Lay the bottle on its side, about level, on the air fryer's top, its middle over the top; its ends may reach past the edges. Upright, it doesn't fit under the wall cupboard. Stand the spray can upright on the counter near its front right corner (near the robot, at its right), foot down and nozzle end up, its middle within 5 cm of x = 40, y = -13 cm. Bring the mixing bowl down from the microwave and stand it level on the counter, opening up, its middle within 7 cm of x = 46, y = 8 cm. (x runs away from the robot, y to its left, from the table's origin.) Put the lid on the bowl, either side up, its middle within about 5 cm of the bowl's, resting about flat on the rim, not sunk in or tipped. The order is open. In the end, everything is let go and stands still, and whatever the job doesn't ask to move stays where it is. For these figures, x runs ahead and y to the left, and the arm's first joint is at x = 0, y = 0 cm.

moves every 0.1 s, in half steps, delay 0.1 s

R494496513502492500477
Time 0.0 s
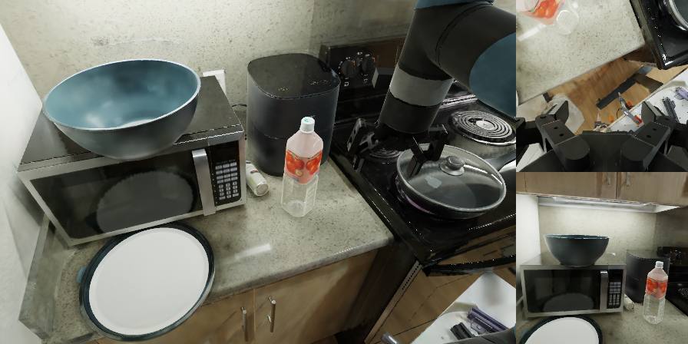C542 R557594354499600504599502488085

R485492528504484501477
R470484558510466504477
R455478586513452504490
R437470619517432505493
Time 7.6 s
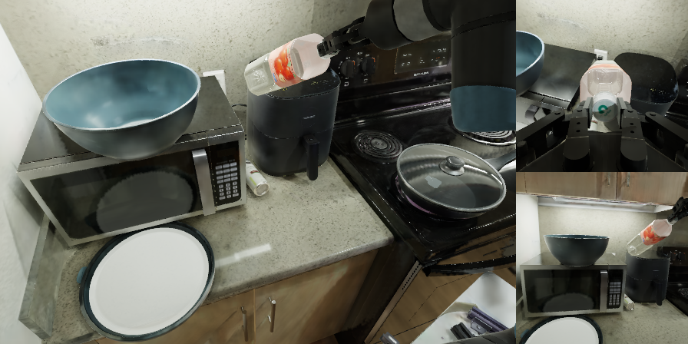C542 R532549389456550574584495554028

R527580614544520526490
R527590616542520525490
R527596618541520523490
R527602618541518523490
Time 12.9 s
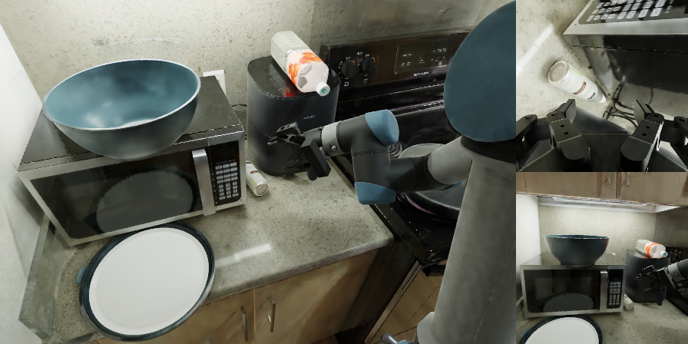C542 R511631414429559539442420516069

R468598499539410413500
R481590505533416424500
R492582511527424434500
R500566514521440449500
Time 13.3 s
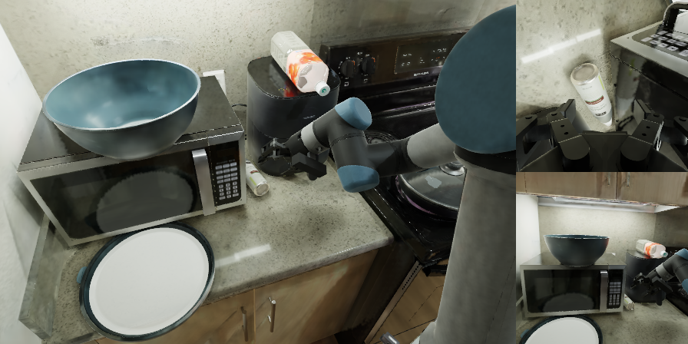C542 R507642414442577527419446479069

R504552515515452460500
R504536511509470473500
R503524507505482485500
R501516504501490492500
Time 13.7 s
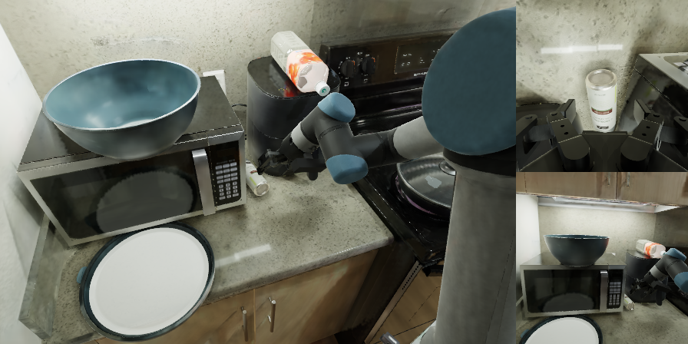C542 R507648416452585522417463457069

R500512502501494496500
R500508500
R500508500
R500506500
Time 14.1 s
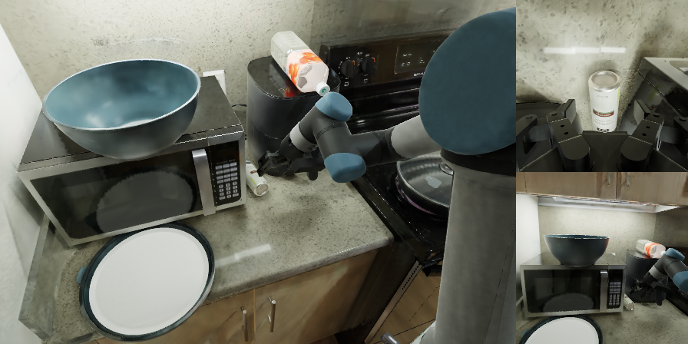C542 R508649416453586521418466454069

R498504500
hold
hold
hold
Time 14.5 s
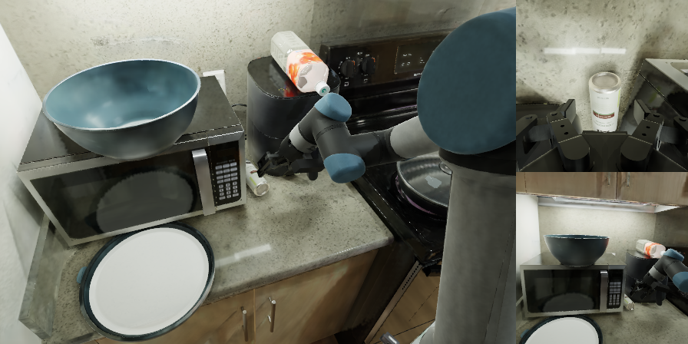C542 R507650416453586520418466454069

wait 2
R495508503506504503500
R488518508511504506500
R478536512515506509500
R469554517517506509500
R464560518513504508500
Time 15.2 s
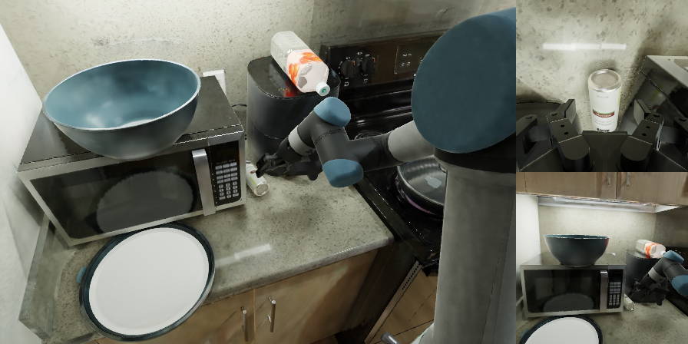C542 R506652417452584524418466454069

R464564518509504506500
R469556515506502503500
R473546514
R482532509502500500460
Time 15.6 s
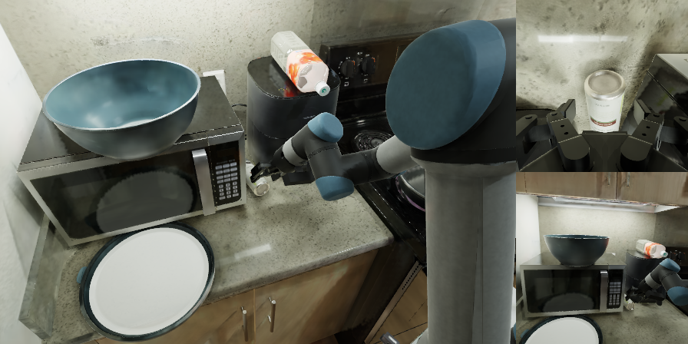C542 R502659419450582529418466454069

R487522506500500500460
R493512505500500500460
R495506503500500500460
R498504502500500500460
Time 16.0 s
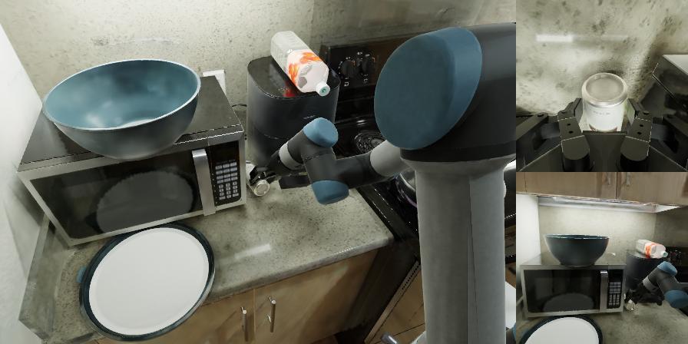C542 R500662420450582529418466454051

R500502500500500500460
R500502500500500500460
R500502498500500500460
R500502498
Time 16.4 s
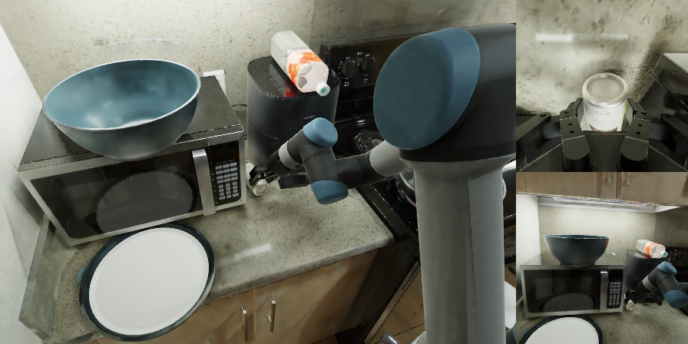C542 R500662420450581529418466454049

R500502498
R502502498
R502502498
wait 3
R509500485
R517498470
R535496447500498500490
R552494432500496500490
R578494420500488500490
R500500500500500500490
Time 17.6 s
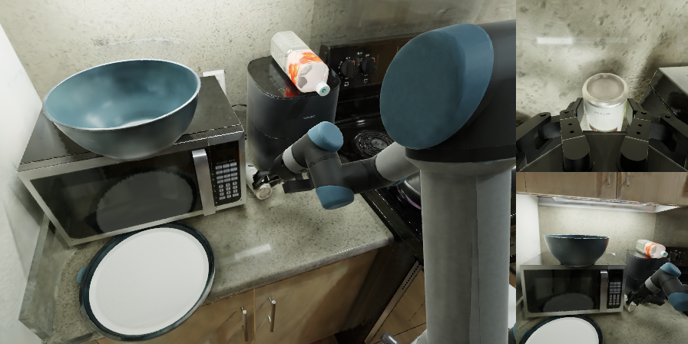C542 R503662416450582529418466453049

R500500500
R484500513
R479500519
R484500513
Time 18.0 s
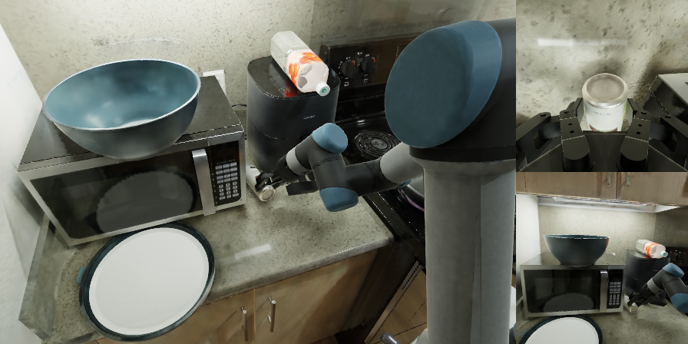C542 R504662415450581529419466453049

R488500510
R488500510
R491500507
R495500505
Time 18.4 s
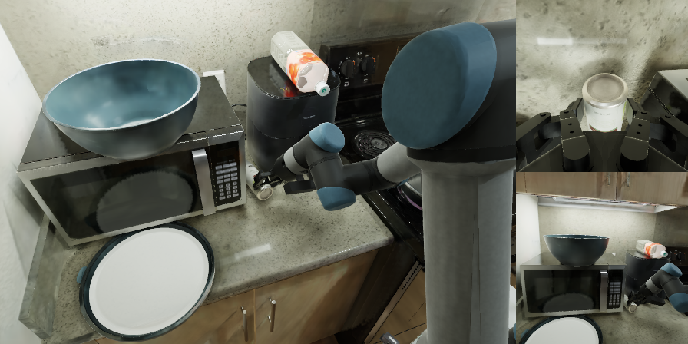C542 R503662416450581529418466453049

hold
hold
hold
hold
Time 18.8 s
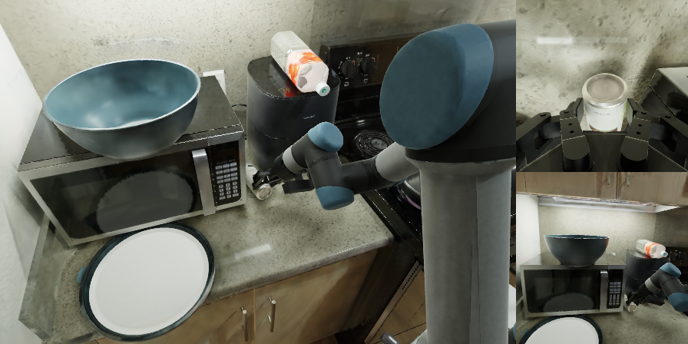C542 R502662416450581529418466454049

hold
R505490493
R511482486
R526480468500498500490
R542478452
R563482442500490500490
R580484434502484500490
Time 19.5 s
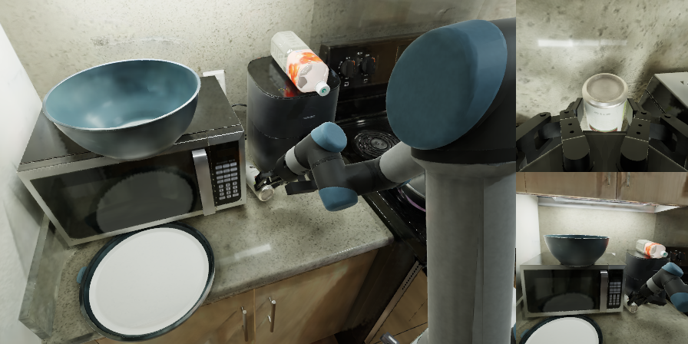C542 R504661413450582528418466453049

R590488434502478500490
R596490435502474500490
R583494443502478502490
R569498453502482502490
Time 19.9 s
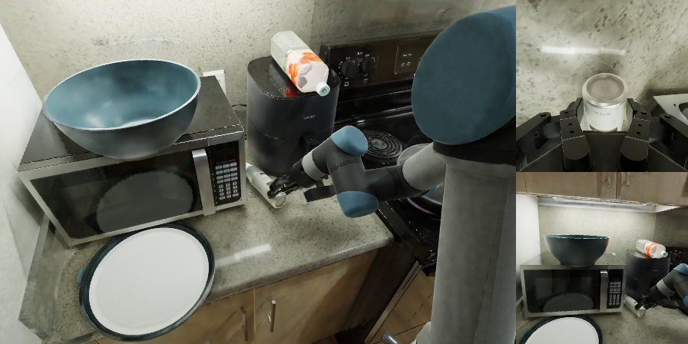C542 R515661405448582524422466447049

R551502462502488502490
R538504470502492502490
R524504478502496500520
R517500485502498500520
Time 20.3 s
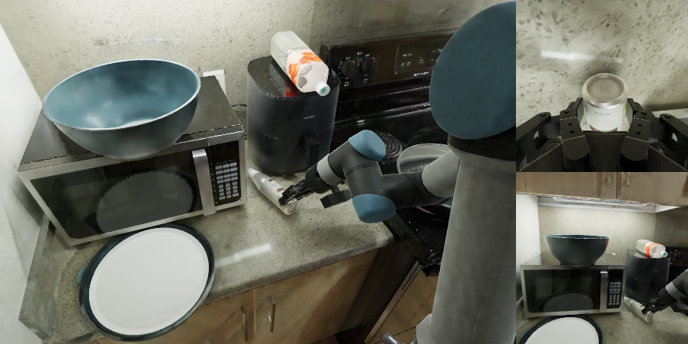C542 R521662400446582521426466442049

R510498491502498500520
R507496495502500500520
R505494497502500500514
R502492498
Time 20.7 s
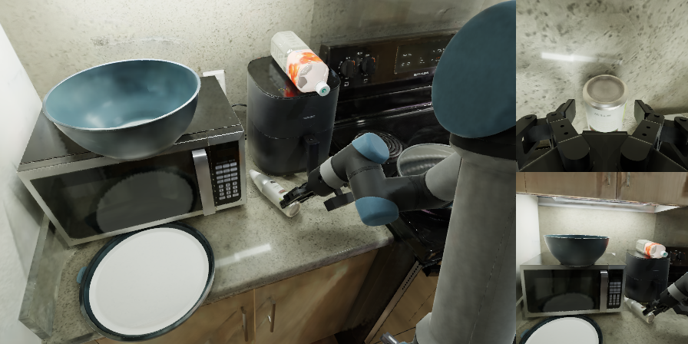C542 R523662399446582520426466442069

R502492500
R502492500
R502494500
R500496500
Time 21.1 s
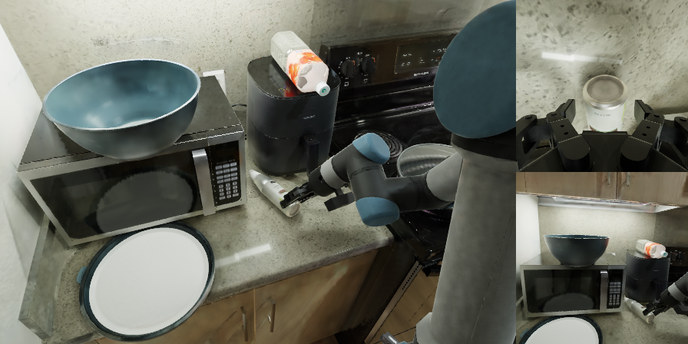C542 R523662399446582521426466442069

hold
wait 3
R490504509497498493500
R483508515494496485500
R469514529489492468500
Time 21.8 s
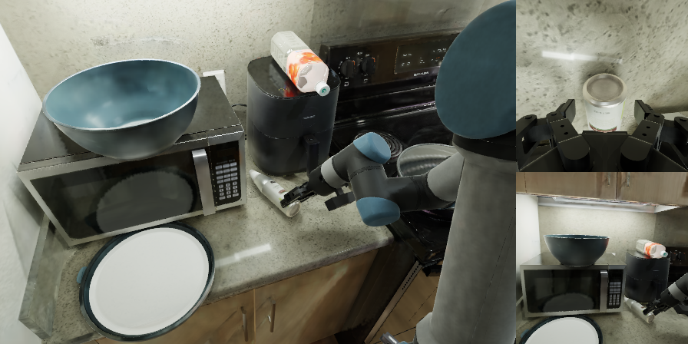C542 R523661399447582521426467442069

R458518542486490453500
R451520551482488440500
R446518556477488431500
R450516554477488431500
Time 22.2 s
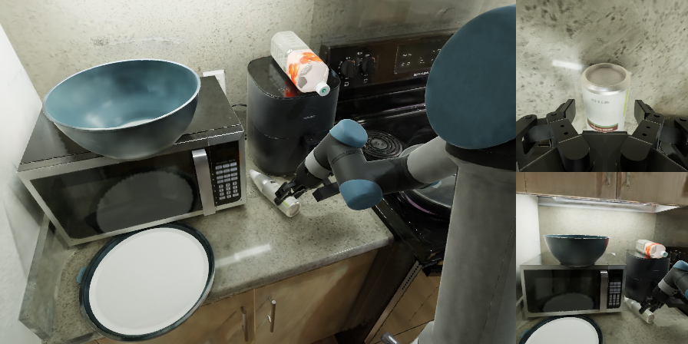C542 R519663403461591515423476440069

R455514549478490436500
R463510540483494446500
R470510533485496455500
R478508525490498466500
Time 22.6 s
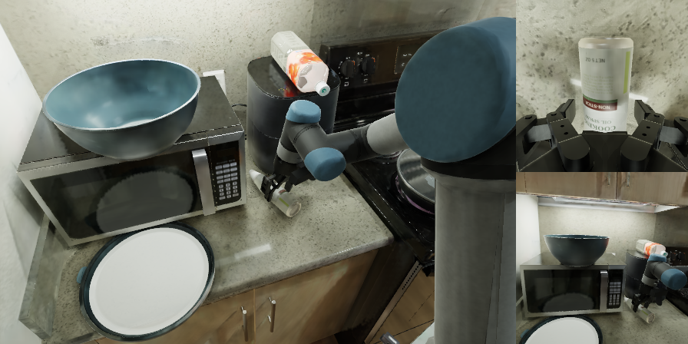C542 R513665410486599505421492439069

R483508519491498472500
R487506514493498481460
R492506509496498487460
R495504505497500493460
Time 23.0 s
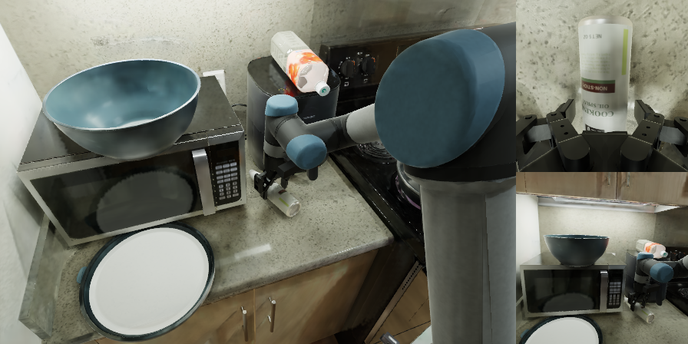C542 R511665412498600501421499438069

R497504504
R498504502498500498460
R498504502498500498460
R498504500498500498460
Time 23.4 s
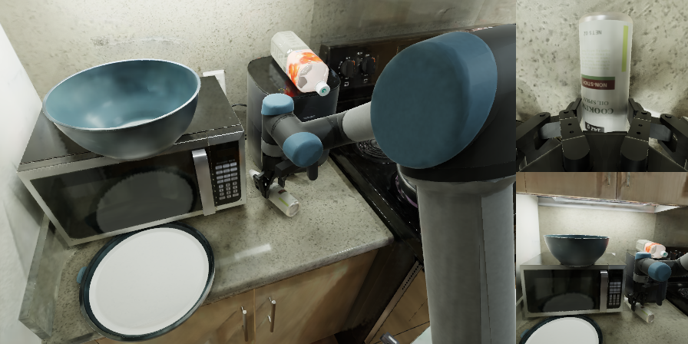C542 R511665413500600501421500438050

R498504500500500500460
R503488494
R508470487
R511458484
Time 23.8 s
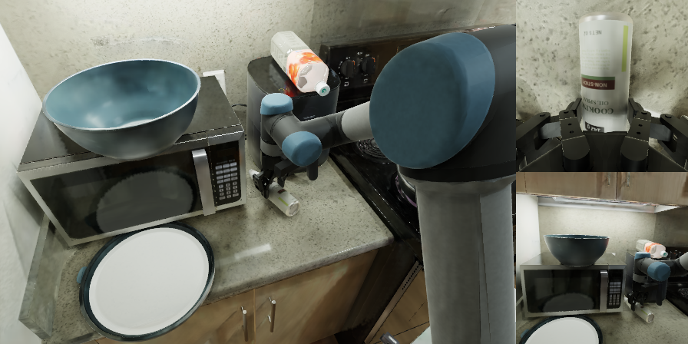C542 R510665413500600500421500438050

R513448482
R513458486
R510470489
R507482493
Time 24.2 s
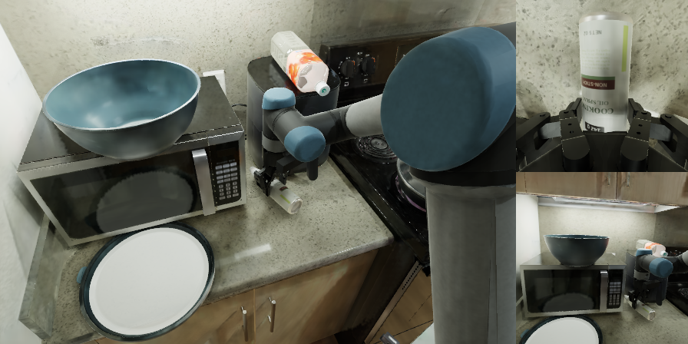C542 R511660411500600500421500438050

R505488497
R503492496
R502494498
hold
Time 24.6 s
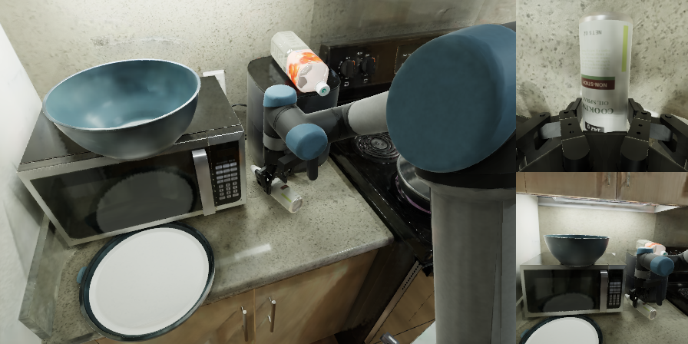C542 R512659410500600500421500438050

hold
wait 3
R510498491505506495490
R519492481510514491490
R537482460521530483490
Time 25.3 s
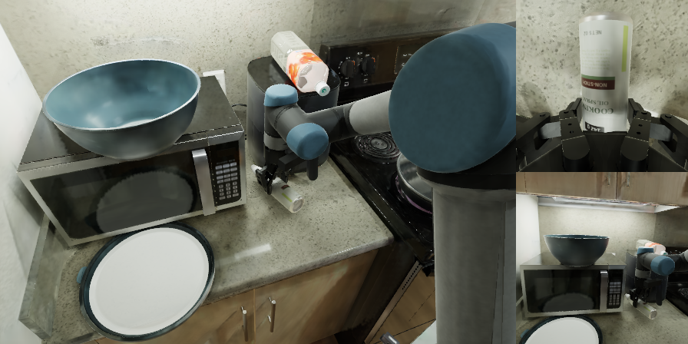C542 R513658410500600501421501439050

R552470444530544477490
R563460427544560467490
R569452416555572463490
R571450415564580458490
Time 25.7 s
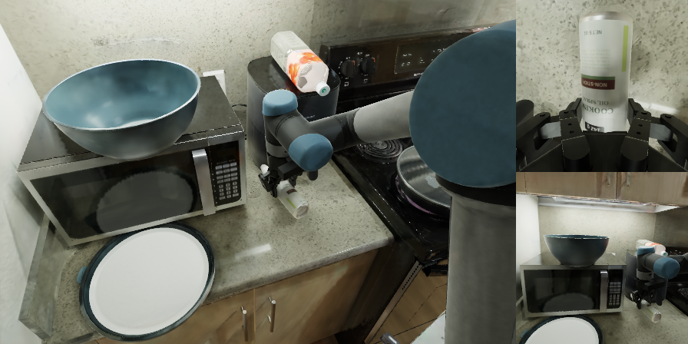C542 R518655404511599511413515453050

R573446413568582457490
R574448419572584455490
R578448424576582456490
R584450437578580456490
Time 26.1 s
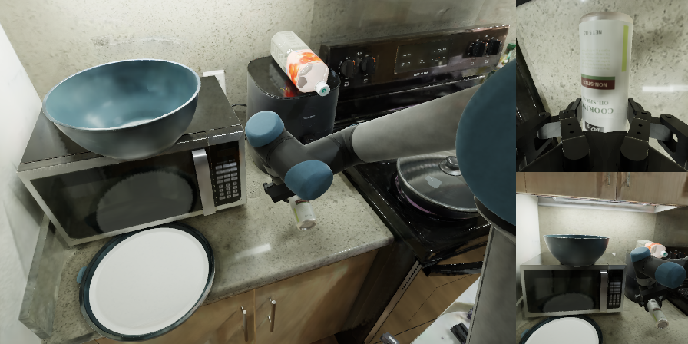C542 R527650394536589528408539492050

R588452448580578457490
R593456463580574457490
R596460474578570458490
R596466482576564460490
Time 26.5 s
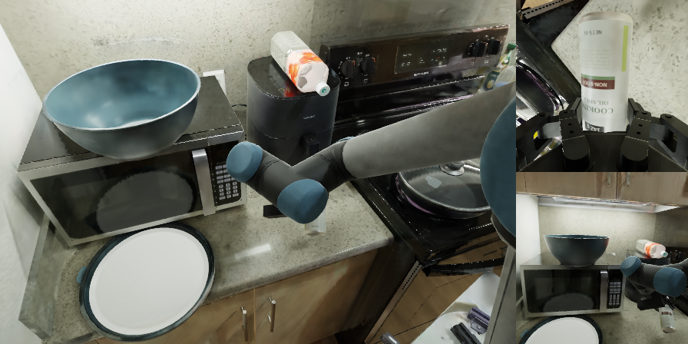C542 R538644387562569537422550537050

R595470490571558461490
R594474496569552463490
R591476501567548465490
R588480505564544468490
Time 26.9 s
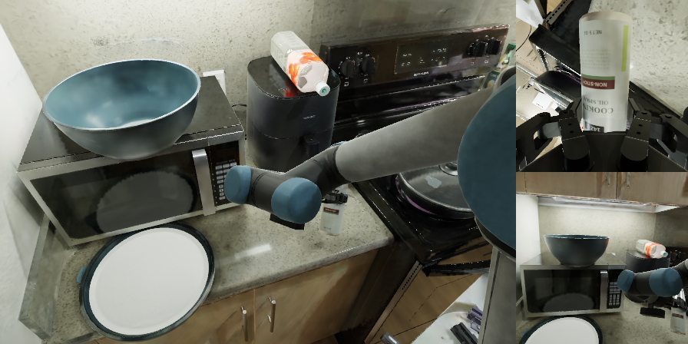C542 R551640384582546535444545570050

R588482507562540470490
R584488508560536471490
R582490508558534471490
R578498509555532473490
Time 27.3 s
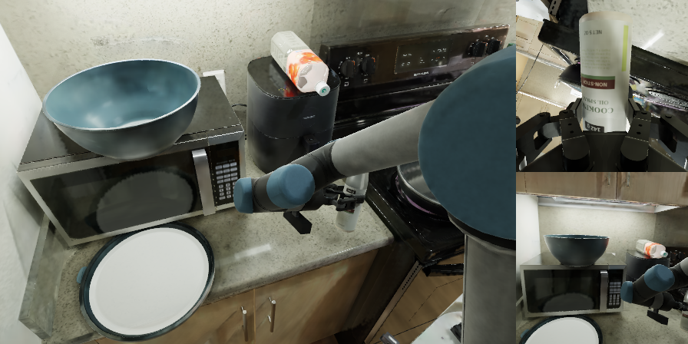C542 R562638385592526529464531588050

R576504509553532472490
R567516509551530474490
R559526508547528475490
R543534507536520480490
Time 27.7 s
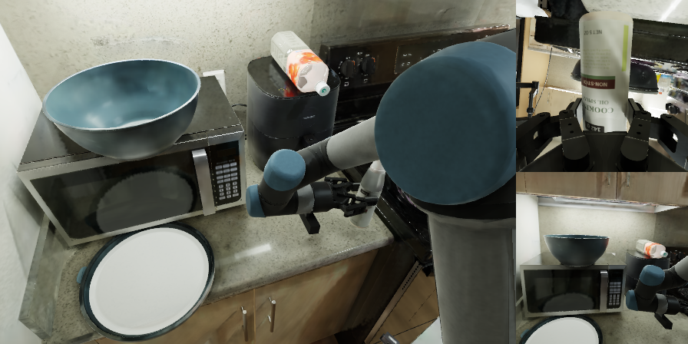C542 R571638385598510519480513597050

R529540507527514486490
R517540505518508491490
R510538504511506496490
R504530503505502497535
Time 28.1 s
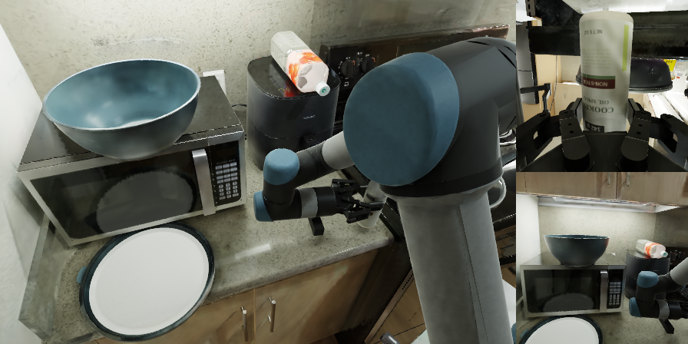C542 R576642385599501513487501599050

R502522502502502498535
R499516504500500498535
R497510504500500500535
R497508504500500500527
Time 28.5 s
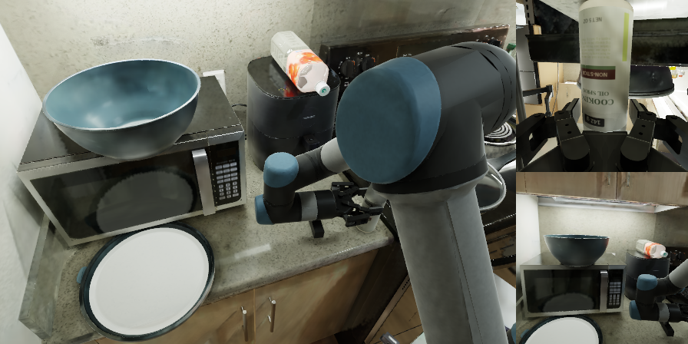C542 R576645385599500512488500599065

R497506504500500500512
R498504502
R498504502
hold
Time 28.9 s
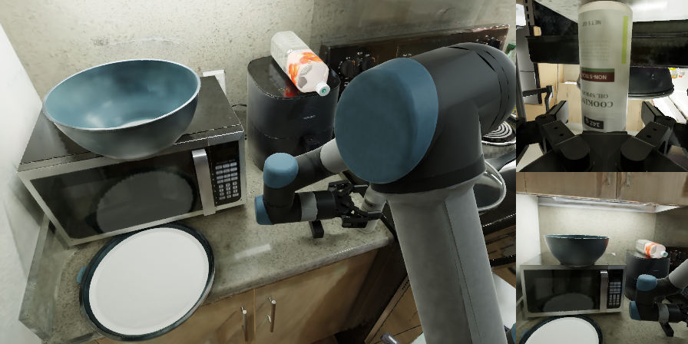C542 R576645386599500512488500599085

hold
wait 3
R482494497
R466488496
R433476491500500502500
